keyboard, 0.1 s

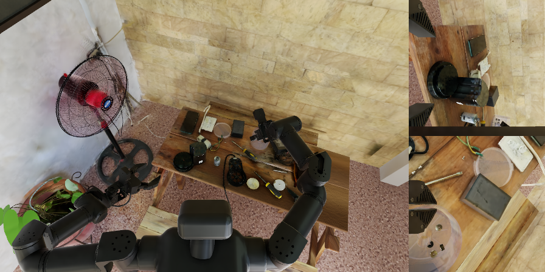R 294 1134 739, -15 91 38, 93 1 36, 6. L -247 1105 521, 58 42 70, 77 0 -64, 99. Camera 1244, 1 83 55, 100 -1 0

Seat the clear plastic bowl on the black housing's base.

R> a12 r8 s4 q1 x6 L> x1
